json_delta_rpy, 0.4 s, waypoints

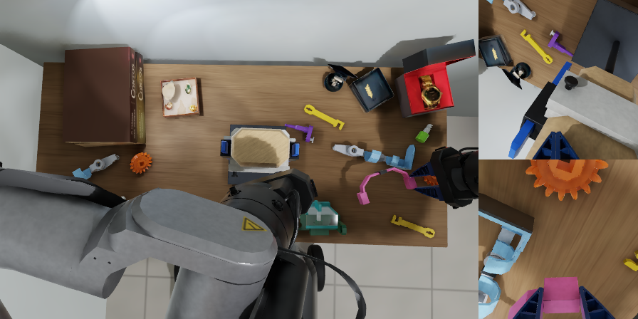R 293 -374 89, -8 28 -96, -95 -32 -2, 26. L 300 -37 340, 31 -27 -91, -29 89 -36, 0. Camera 292 5 858, 6 4 -100, 1 -100 -4

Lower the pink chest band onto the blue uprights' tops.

{"right": {"position": {"x": 86.1, "y": 94.4, "z": 147.1}, "rotation": {"roll": 9.3, "pitch": -2.8, "yaw": -9.9}, "grip": 0.12}, "left": {"position": {"x": 0.5, "y": 0.2, "z": -0.1}, "rotation": {"roll": -0.2, "pitch": 0.2, "yaw": 0.5}}}
